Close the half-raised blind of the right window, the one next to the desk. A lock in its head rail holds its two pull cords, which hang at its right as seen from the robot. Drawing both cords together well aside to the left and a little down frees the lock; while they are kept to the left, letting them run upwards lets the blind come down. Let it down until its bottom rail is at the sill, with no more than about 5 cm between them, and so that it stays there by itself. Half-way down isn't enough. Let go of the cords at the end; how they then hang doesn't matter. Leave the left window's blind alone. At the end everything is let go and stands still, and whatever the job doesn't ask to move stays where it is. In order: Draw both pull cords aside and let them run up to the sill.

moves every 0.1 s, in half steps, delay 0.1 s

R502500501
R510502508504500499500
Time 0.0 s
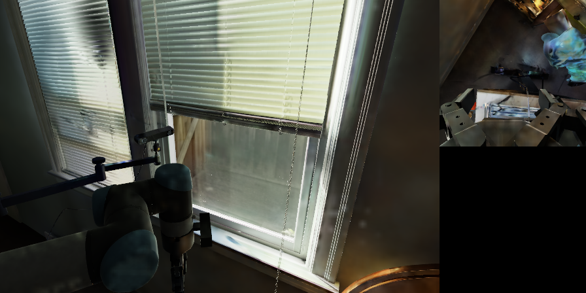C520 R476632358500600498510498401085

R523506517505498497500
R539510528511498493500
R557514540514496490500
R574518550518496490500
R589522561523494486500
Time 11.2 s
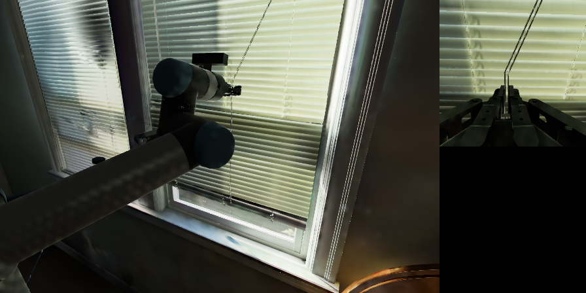C520 R514519432548520585587500451005

R565338472
R561344473
R559352474
R550378478
R541400482
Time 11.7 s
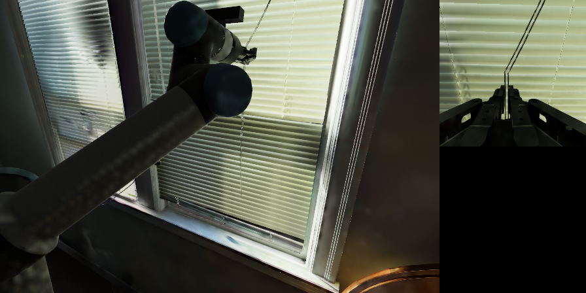C520 R522496429548520585587500451005

R530434487
R521460493
R514480497
R510492498
R500500500
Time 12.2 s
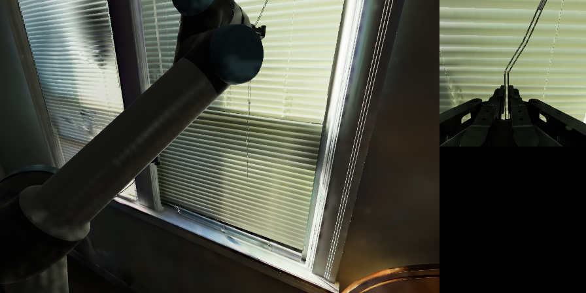C520 R525488427548520585587500451005

hold
hold
hold
hold
hold
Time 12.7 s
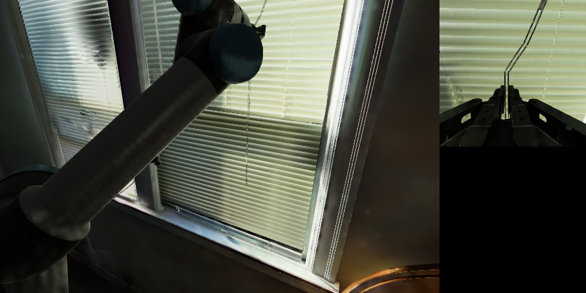C520 R525488427548521585587500451005

hold
hold
hold
hold
hold
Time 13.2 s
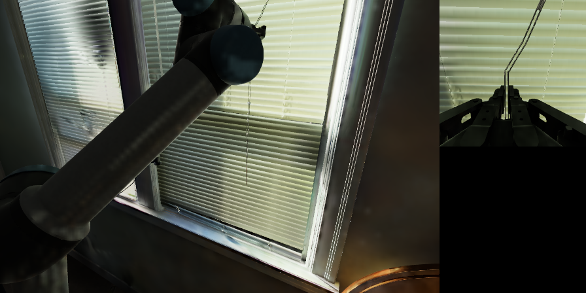C520 R525488427548521585587500451005

hold
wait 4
R500498498500500500540
R497496495502500500540
R493488487502500500540
R489482478500500500540
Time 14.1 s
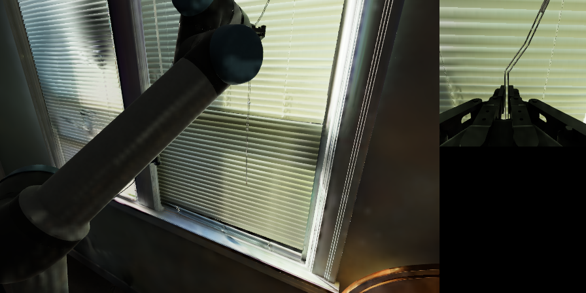C520 R525488427548520585587500451016

R478468460500500500540
R468454442500500500540
R463446431500500500540
R460440425500500500540
R468454442500500500529
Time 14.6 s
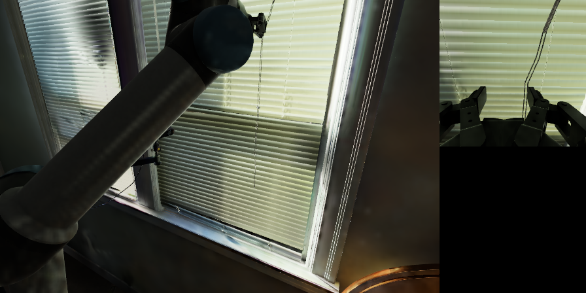C520 R521482420548520585587500451070

R478468460500500500515
R487482479
R493492489
R497496495
hold
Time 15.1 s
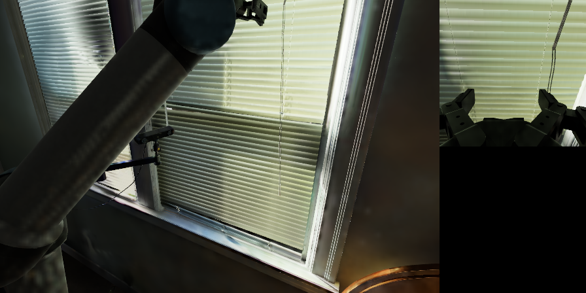C520 R518478415548520585587500451084

hold
hold
hold
hold
hold
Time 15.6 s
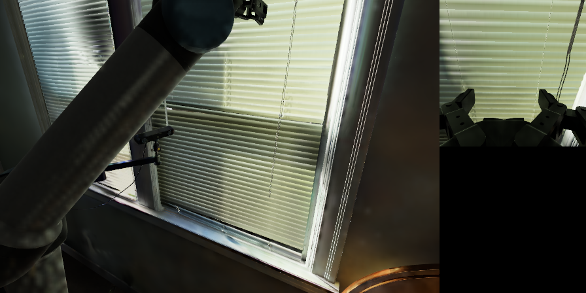C520 R518478415548520585587500451084

hold
hold
hold
hold
hold
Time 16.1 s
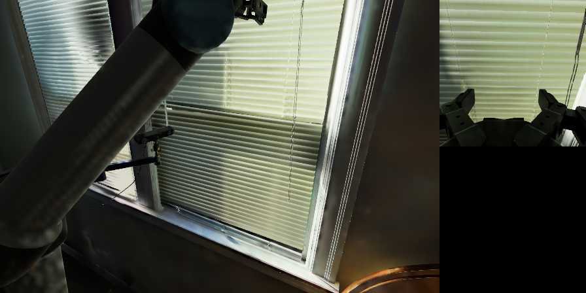C520 R518478415548520585587500451084

hold
hold
hold
hold
hold
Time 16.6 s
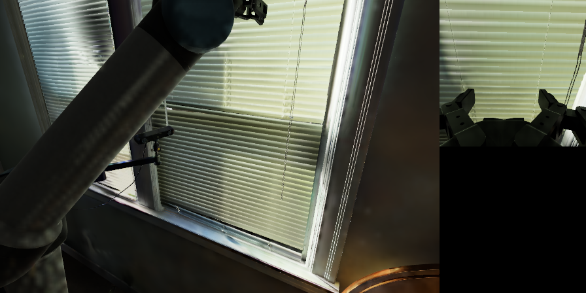C520 R518478415548520585587500451084

hold
hold
hold
hold
hold
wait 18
done
